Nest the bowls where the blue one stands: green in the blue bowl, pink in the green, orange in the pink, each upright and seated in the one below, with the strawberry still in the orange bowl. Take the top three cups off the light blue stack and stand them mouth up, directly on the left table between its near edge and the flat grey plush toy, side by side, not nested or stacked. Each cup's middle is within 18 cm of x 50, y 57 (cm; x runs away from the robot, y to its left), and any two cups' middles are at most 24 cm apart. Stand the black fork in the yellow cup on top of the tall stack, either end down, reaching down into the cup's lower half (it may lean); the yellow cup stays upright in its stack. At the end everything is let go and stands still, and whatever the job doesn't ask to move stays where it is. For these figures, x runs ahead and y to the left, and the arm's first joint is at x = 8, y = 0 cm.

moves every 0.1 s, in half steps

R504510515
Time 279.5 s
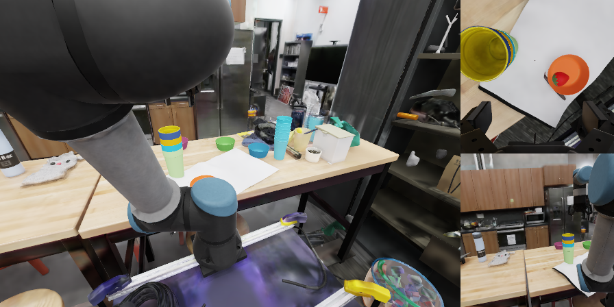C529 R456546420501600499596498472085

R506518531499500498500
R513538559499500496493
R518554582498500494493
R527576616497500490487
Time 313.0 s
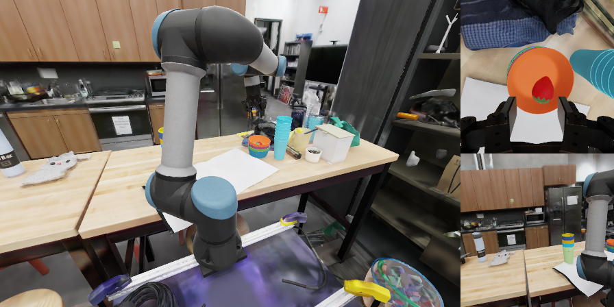C529 R538577492516598490588482455043

R656380427514454525534
R663416423512454526528
R648454430511458524530
R633482437509462521521
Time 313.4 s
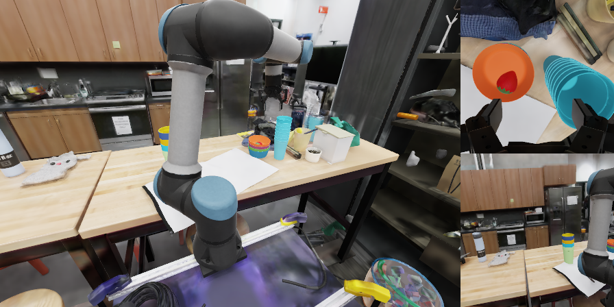C529 R556567483506600496596493472070

R602504451507470515519
R576518464506478511511
R548518478505486506507
R527514486504492505500
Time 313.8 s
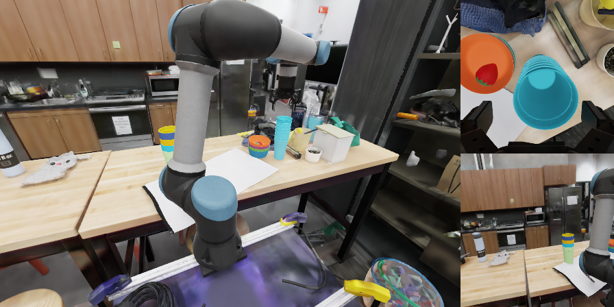C529 R567568478501600499598499482084

R515510493
R506504498
hold
hold
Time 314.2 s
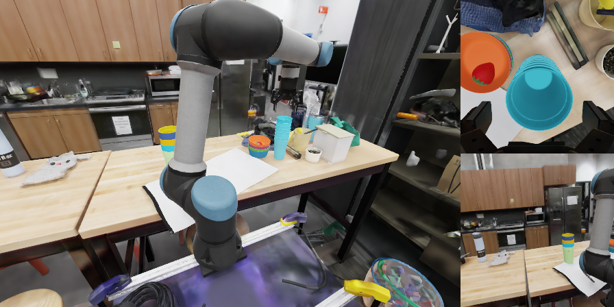C529 R568569478500600500599500483085

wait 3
R500508500
R502518499
R503528498
R503536498
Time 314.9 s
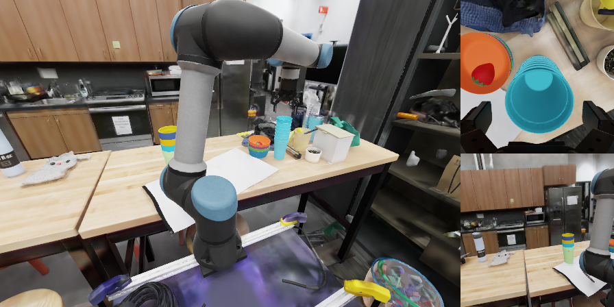C529 R568571478500600500599500483085

R503542498
R503546498
R503538498
R502532499
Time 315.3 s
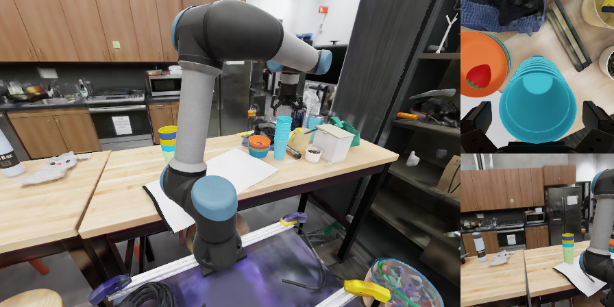C529 R568576478500600500599500483085

R502520499
R500514500
R500506500500500500460
R500502500500500500460
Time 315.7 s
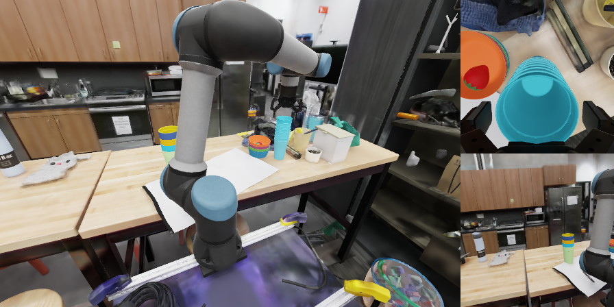C529 R569578478500600500599500483085

R500500500500500500460
hold
R500498500499500498460
R499498498499500498460
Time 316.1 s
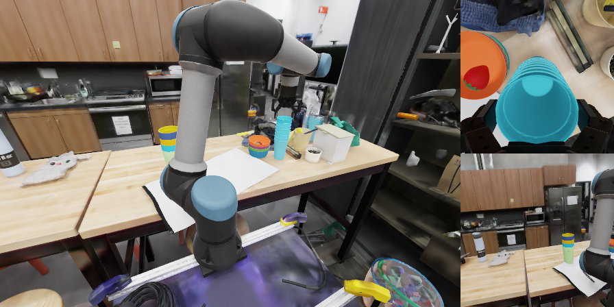C529 R569578478500600500599500483072

R499492498499500498460
R500484500500500500460
R500460500
R500436500
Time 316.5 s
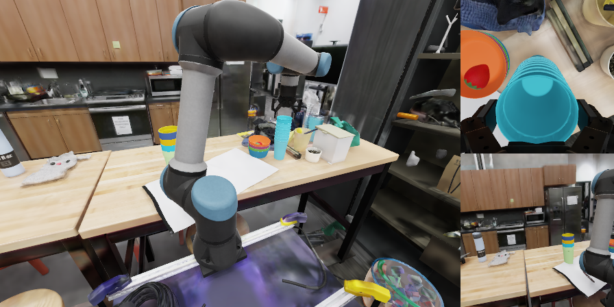C529 R568577477500600500599500483072

R500400500
R500370500
R500354500
R500348500
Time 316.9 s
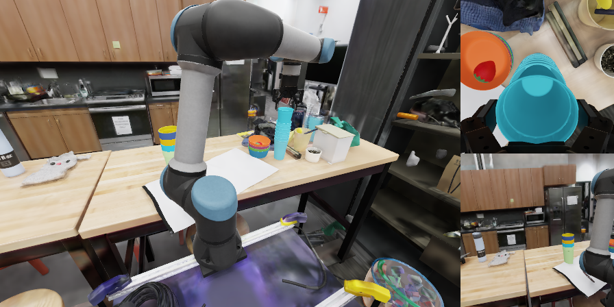C529 R569564478499600499599501483072

R500364500
R500382500
R499414498
R499442498
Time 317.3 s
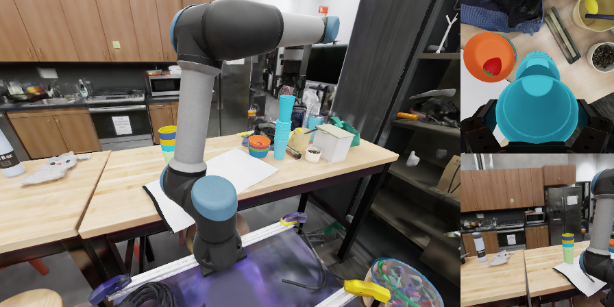C529 R569551478499600499599500483072

R500464500
R500478500
R500484500
R500490500
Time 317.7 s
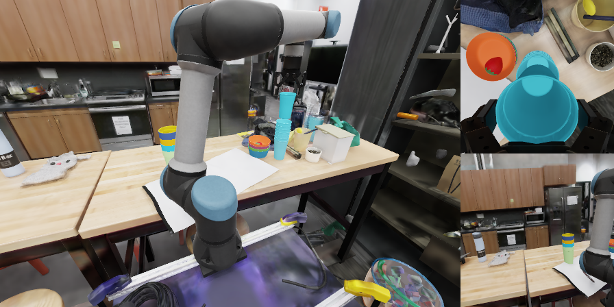C529 R569548478500600500599500483072

R500494500
hold
hold
hold
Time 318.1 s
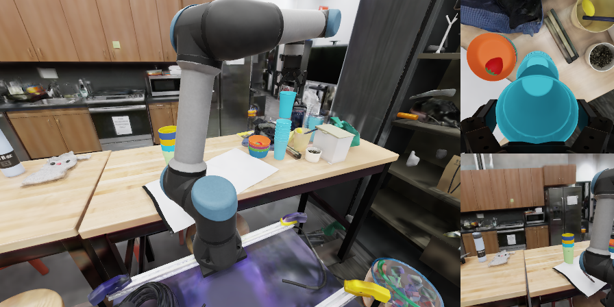C529 R569547478500600500599500483072

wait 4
R482500494
R463498488498498501490
R428492480498494501490
R399486472498492501490
R357480459500490500490
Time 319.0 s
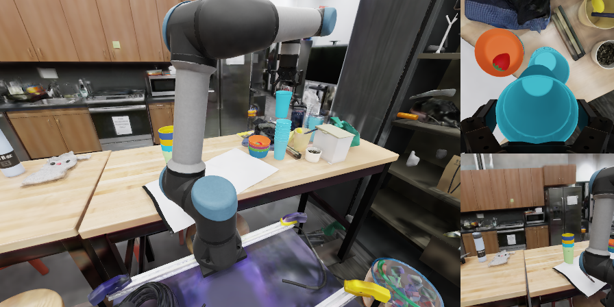C529 R562546476500600500599500485072

R325474451500488500490
R301472442500486500490
R287470438500486500490
R280470435500486500490
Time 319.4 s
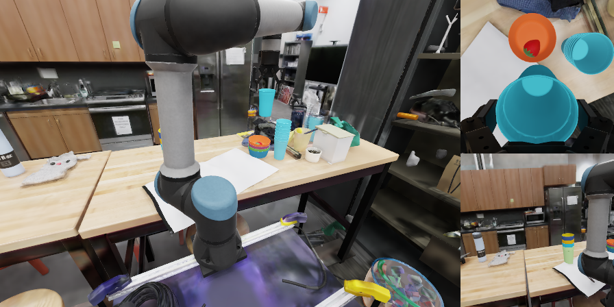C529 R539543469500600500600500490072

R276470434497486500490
R275470432497484500490
R275470432497484500490
R275470432500484500490
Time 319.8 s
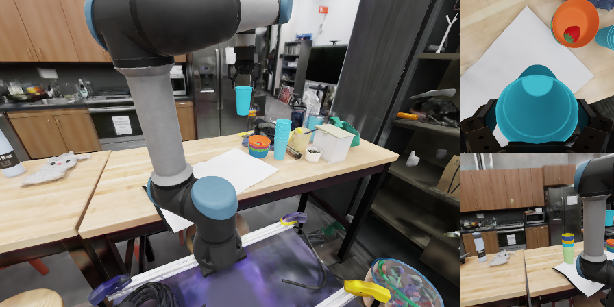C529 R512539462500600500600500497072

R275470432500484500490
R275474432500484500490
R274476430500484500490
R274482430498484501490
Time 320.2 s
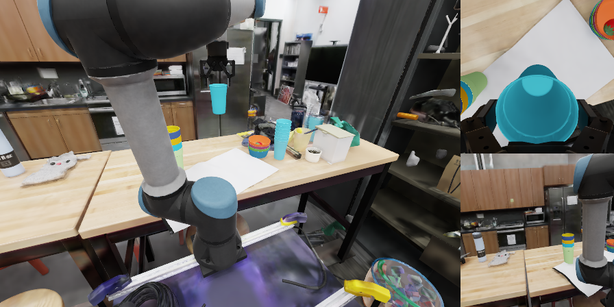C529 R485535454500600500600500503072

R274486430498484501490
R274494430498486501490
R274502430497486500490
R274512430499486498490
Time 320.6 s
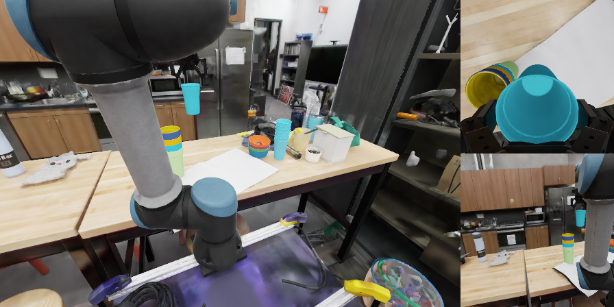C529 R458534447500600500600500510072

R274518430499484498490
R275528432500484500490
R276536434500484500490
R279546434500484500490
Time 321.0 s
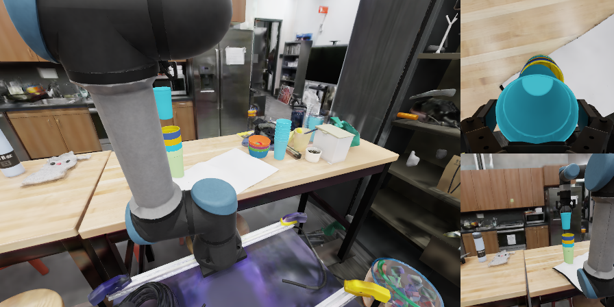C529 R431537439500600500599500516072

R279554434500486500490
R280562435500486500490
R281568437500486500490
R281574437499486498490
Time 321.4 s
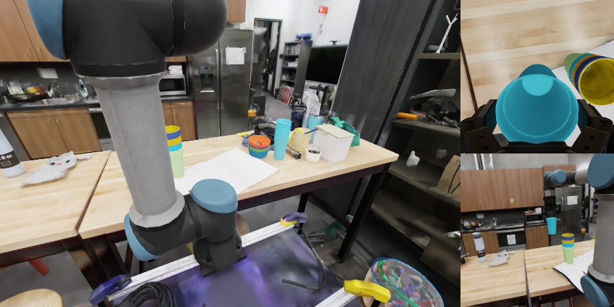C529 R405544431500600500598500522072

R282578439499484498490
R282582439499484498490
R284584437500484500490
R285586439500486500490
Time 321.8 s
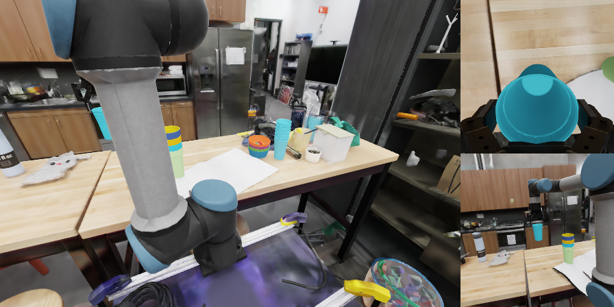C529 R380553424500600500596500528072

R287588438500486500490
R288590439500486500490
R291590440500486500490
R297594440500486500490
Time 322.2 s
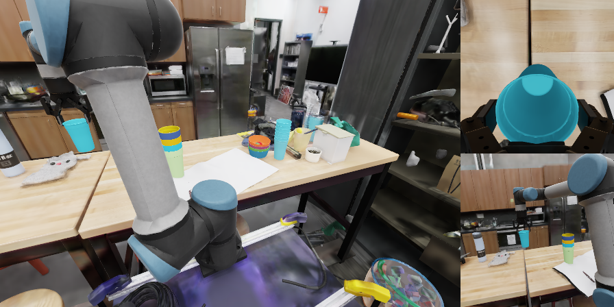C529 R355563417500600500594500534072

R302596441500486500490
R312602444500488500490
R320606448500488500490
R341614452499490498490
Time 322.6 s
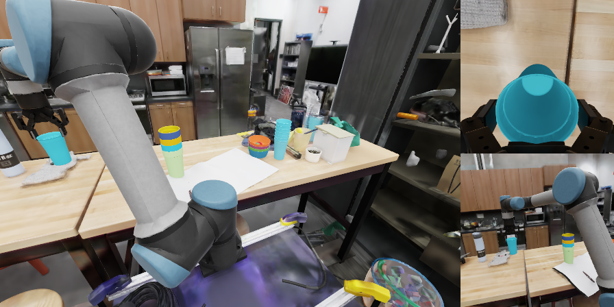C529 R332574410500600500592500539072

R358622458499490498490
R387628466499492498490
R408632473
R437624481
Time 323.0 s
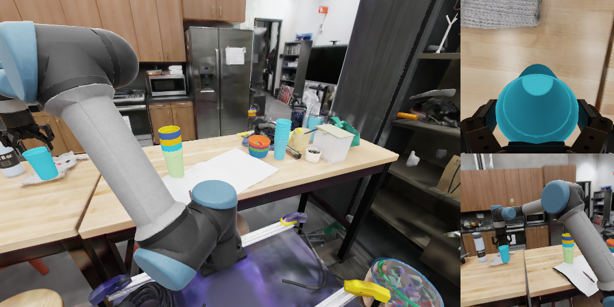C529 R318589406500600500591500542072

R456618486
R473598491
R485582494
R494562495
